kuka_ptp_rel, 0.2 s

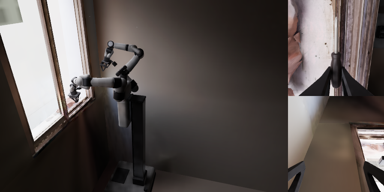R joints -45 141 8 -128 -2 -78 -34, 280 -252 342, 31 -5 -95, 1 100 -5, 89. L joints -98 26 -88 -82 44 36 -57, 469 31 93, -1 -21 -98, -100 -2 1, 17. Camera -604 1511 1017, 23 -86 -45, -97 -26 0

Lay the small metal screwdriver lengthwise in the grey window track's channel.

L: PTP_REL {A1 -0.10, A2 -1.41, A3 0.72, A4 -1.21, A5 1.80, A6 1.57, A7 1.43}
L: GRIP(2.5)
